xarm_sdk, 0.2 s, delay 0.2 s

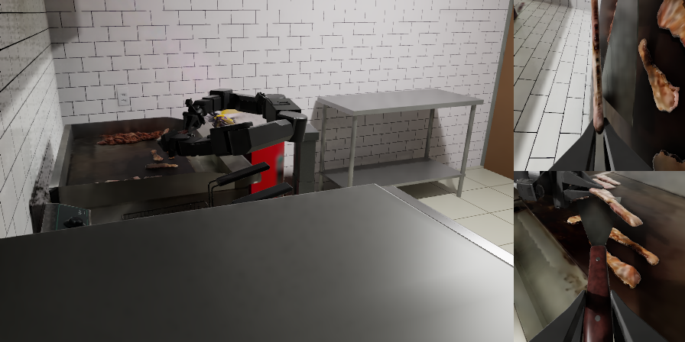R 543 -74 455, 43 77 -48, 87 -49 -1, 24. L 654 124 462, 66 -75 -9, -17 -3 -98, 7. Base. Camera 513 1984 995, -13 -93 -34, -99 14 0
right.set_servo_cartesian([543.4, -74.4, 455.4, -178.6, -61.5, 59.2])
right.set_gripper_position(204)
left.set_servo_cartesian([653.8, 124.0, 461.7, -95.2, -8.6, -137.8])
left.set_gripper_position(59)
base.move(0.0, 0.0, 0.0)

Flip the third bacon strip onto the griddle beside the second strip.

right.set_servo_cartesian([540.2, -76.0, 455.5, -178.8, -61.7, 60.4])
right.set_gripper_position(0)
left.set_servo_cartesian([653.7, 120.1, 462.4, -95.2, -9.1, -138.1])
left.set_gripper_position(4)
